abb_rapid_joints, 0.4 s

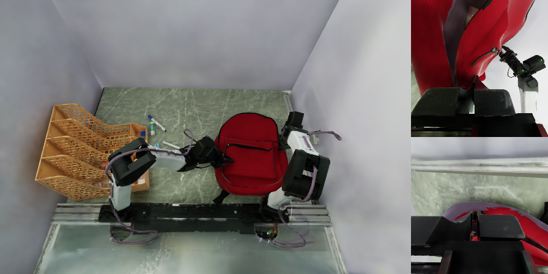R joints -18 88 53 -27 21 66, 322 -438 76, 31 -47 -83, -95 -10 -30, 9. L joints -59 111 56 23 6 -100, 225 -160 90, 35 -79 -51, 43 -35 83, 0. Camera -185 -18 960, 52 -2 -85, 0 -100 3
T_ROB_R: MoveAbsJ [-17.7,87.6,52.8,-26.8,20.7,65.8], vmax, fine, tool0;
T_ROB_R: g_MoveTo 9.0;
T_ROB_L: MoveAbsJ [-59.2,111.1,56.5,23.4,6.5,-99.6], vmax, fine, tool0;
T_ROB_L: g_MoveTo 0.0;

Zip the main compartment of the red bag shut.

T_ROB_R: MoveAbsJ [-17.3,84.3,49.1,-27.5,19.2,69.7], vmax, fine, tool0;
T_ROB_R: g_MoveTo 0.0;
T_ROB_L: MoveAbsJ [-58.7,110.7,54.9,19.0,6.2,-98.6], vmax, fine, tool0;
